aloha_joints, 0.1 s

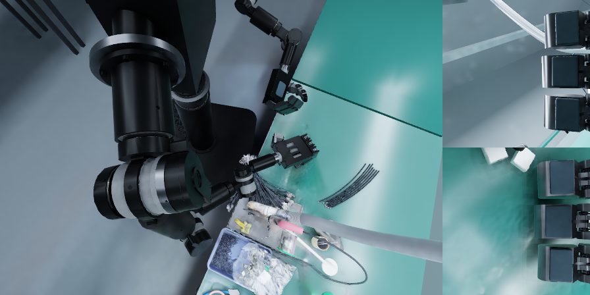R joints 102 -66 -126 -64 55 -16 -38, 440 -114 3, -5 -8 -100, -100 9 4, 19, tips -111 -70 127, -93 -92 121, -70 -110 123, -48 -129 116. L joints -85 -66 -86 81 -86 -74 48, 448 60 154, 78 -36 52, -49 -86 15, 24, tips -112 70 128, -97 97 125, -74 117 125, -50 134 117. Torso joints 42. Base. Camera 196 -453 920, -6 31 -95, 98 19 0
[-1.487, -1.149, -1.502, 1.409, -1.505, -1.285, 0.840, 0.21, -0.112, 0.070, 0.128, -0.097, 0.097, 0.125, -0.074, 0.117, 0.125, -0.050, 0.134, 0.117, 1.781, -1.151, -2.193, -1.122, 0.951, -0.287, -0.664, 0.16, -0.111, -0.070, 0.127, -0.093, -0.092, 0.121, -0.070, -0.110, 0.123, -0.048, -0.129, 0.116, 0.042, 0.000, 0.000, 0.000]

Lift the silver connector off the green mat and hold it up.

[-1.487, -1.149, -1.502, 1.409, -1.505, -1.285, 0.840, 0.20, -0.112, 0.070, 0.127, -0.097, 0.098, 0.125, -0.074, 0.117, 0.125, -0.050, 0.134, 0.117, 1.783, -1.151, -2.196, -1.120, 0.951, -0.290, -0.661, 0.16, -0.111, -0.069, 0.128, -0.093, -0.091, 0.121, -0.070, -0.110, 0.123, -0.047, -0.128, 0.116, 0.042, 0.000, 0.000, 0.001]
